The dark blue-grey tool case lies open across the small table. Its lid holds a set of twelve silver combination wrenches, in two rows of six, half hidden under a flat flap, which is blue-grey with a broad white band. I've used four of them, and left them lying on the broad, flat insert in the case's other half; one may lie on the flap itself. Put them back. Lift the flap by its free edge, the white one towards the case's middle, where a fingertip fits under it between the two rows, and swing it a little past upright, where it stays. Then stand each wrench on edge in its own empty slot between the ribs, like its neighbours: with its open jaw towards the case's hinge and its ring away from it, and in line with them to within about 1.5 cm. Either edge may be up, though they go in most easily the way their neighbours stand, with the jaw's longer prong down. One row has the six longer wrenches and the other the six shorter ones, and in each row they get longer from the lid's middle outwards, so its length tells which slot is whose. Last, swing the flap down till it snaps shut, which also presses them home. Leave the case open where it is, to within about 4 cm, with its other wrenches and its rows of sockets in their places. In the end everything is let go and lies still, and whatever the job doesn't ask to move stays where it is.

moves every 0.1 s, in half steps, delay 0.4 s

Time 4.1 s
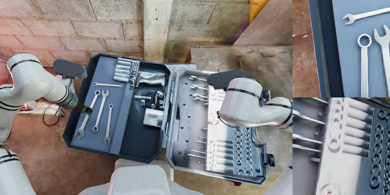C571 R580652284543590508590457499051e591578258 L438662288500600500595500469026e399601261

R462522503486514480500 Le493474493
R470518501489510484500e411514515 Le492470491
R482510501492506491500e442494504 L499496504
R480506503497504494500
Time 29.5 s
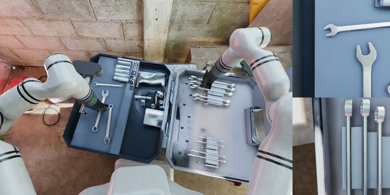C571 R564672325494600505482504402008e576586270 L450668293500600500598500483010e406593266

R498484502 L500482502
L500498500
hold
hold
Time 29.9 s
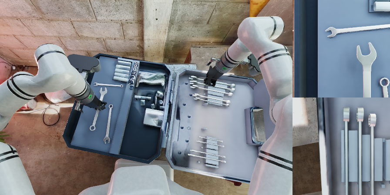C571 R565663325494600505482504402008e575582269 L451659293500600500598500482010e407589266

hold
R489494494496508503514 L520496501502496489491
R480490487492514503514 L542494499503492481490
R471486485493516505509 L558494496503490473490
R466484481491520506500 L566494495503488469490
R466480478491522506500 L568494494502486467491
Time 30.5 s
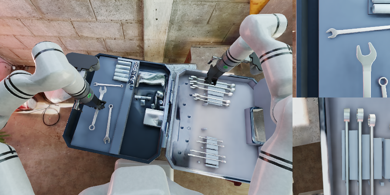C571 R565661325494600505481503402011e574581269 L451658293501600500599499483010e407588266

R461482476491522506500 L570494494504486467491
R463480474489522506500 L572494494504486467490
R465478476489524506500 L574494493504486465491
R477488486494512503500 L544498494501492480490
